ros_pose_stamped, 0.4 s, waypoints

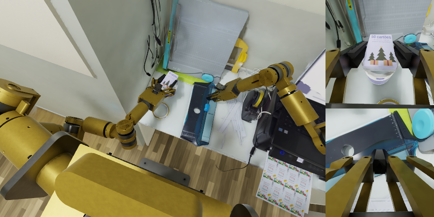R 508 -102 56, 10 36 -93, 97 -26 0, 0. L 487 118 133, 89 -15 -43, -17 -99 0, 53. Camera 18 -27 989, 34 13 -93, 36 -93 0
right_pose: {position: {x: 0.5078, y: -0.1021, z: 0.0558}, orientation: {x: -0.779, y: -0.597, z: -0.152, w: 0.114}}
right_gripper: {position: 0.0000}
left_pose: {position: {x: 0.4873, y: 0.1182, z: 0.1335}, orientation: {x: 0.843, y: -0.072, z: 0.532, w: 0.046}}
left_gripper: {position: 0.0535}

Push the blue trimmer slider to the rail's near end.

right_pose: {position: {x: 0.5061, y: -0.1022, z: 0.0522}, orientation: {x: -0.780, y: -0.596, z: -0.154, w: 0.114}}
left_pose: {position: {x: 0.4872, y: 0.1183, z: 0.1334}, orientation: {x: 0.843, y: -0.072, z: 0.532, w: 0.046}}
left_gripper: {position: 0.0129}
